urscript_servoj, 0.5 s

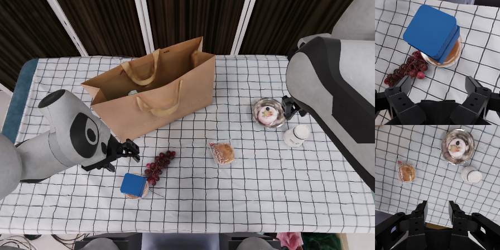R joints 5 -26 -13 -141 -7 110 -63, 383 -315 322, -8 0 -100, 25 -97 -2, 34. L joints -22 -6 18 -161 -26 137 137, 298 175 99, -27 -31 -91, -31 92 -23, 85. Camera 131 -28 860, 37 -1 -93, -1 -100 0
servoj([0.0936, -0.4601, -0.2220, -2.4548, -0.1192, 1.9223, -1.1010]) # right
rq_move(152) # right
servoj([-0.3761, -0.1070, 0.3224, -2.8040, -0.4485, 2.3840, 2.3880]) # left
rq_move(1) # left

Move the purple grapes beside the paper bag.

servoj([0.0187, -0.6028, -0.2834, -2.5896, -0.1697, 1.9522, -1.1318]) # right
servoj([-0.4349, -0.1234, 0.2377, -2.8194, -0.2967, 2.4655, 2.4344]) # left
rq_move(0) # left
